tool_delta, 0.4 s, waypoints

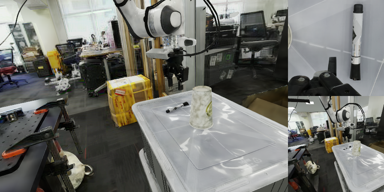R 113 246 658, 0 100 0, -51 0 86, 65. Camera 361, -5 38 92, 99 12 0

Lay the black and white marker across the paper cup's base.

R489503556500500500491
